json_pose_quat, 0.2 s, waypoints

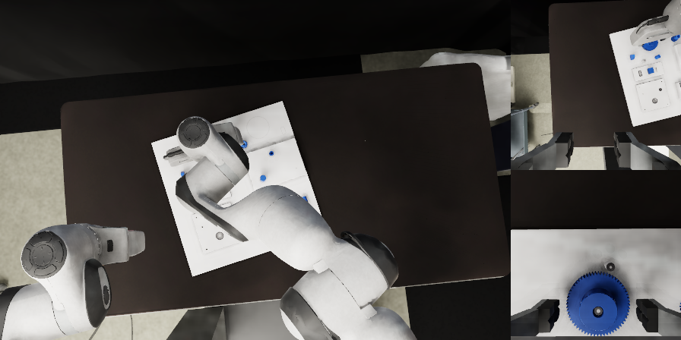R 592 133 30, 0 0 -100, 21 -98 0, 71. L 381 350 291, 1 2 -100, -3 -100 -2, 37. Camera 402 23 1285, 10 -1 -99, -10 -99 0
{"right": {"position": [0.592, 0.133, 0.030], "rotation": [0.001, 0.994, 0.106, -0.002], "gripper": 0.071}, "left": {"position": [0.381, 0.350, 0.291], "rotation": [0.008, -1.000, 0.015, -0.005], "gripper": 0.037}}

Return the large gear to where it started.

{"right": {"position": [0.590, 0.132, 0.033], "rotation": [0.002, 0.994, 0.108, 0.000], "gripper": 0.025}, "left": {"rotation": [0.007, -1.000, 0.011, -0.004], "gripper": 0.036}}
